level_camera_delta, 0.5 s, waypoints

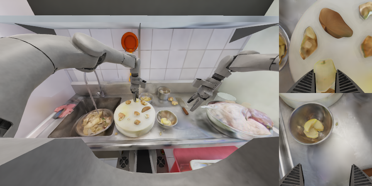R 398 422 459, -31 95 3, 31 8 95, 98. L -35 462 592, 0 100 0, -37 0 -93, 41. Base. Camera 618, 0 55 84, 100 1 0

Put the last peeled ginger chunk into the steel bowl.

R500500500500500500501 L659510423499517483459 B500500500
